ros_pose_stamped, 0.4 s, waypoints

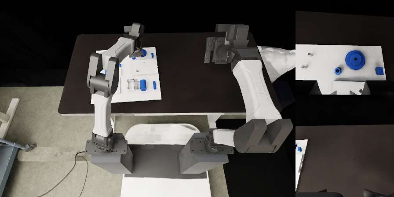R 335 -250 237, 77 1 -64, 0 -100 -1, 73. L 496 116 81, 63 6 -77, 9 -100 0, 24. Camera -192 38 848, 47 1 -88, 0 -100 -2
right_pose: {position: {x: 0.3354, y: -0.2499, z: 0.2367}, orientation: {x: -0.906, y: 0.002, z: -0.422, w: 0.007}}
right_gripper: {position: 0.0725}
left_pose: {position: {x: 0.4965, y: 0.1163, z: 0.0815}, orientation: {x: -0.941, y: -0.041, z: -0.336, w: 0.016}}
left_gripper: {position: 0.0241}

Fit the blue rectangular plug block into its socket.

right_pose: {position: {x: 0.3353, y: -0.2498, z: 0.2364}, orientation: {x: -0.907, y: 0.002, z: -0.422, w: 0.007}}
right_gripper: {position: 0.0726}
left_pose: {position: {x: 0.5371, y: 0.0212, z: 0.0600}, orientation: {x: -0.921, y: -0.058, z: -0.384, w: 0.022}}
left_gripper: {position: 0.0239}
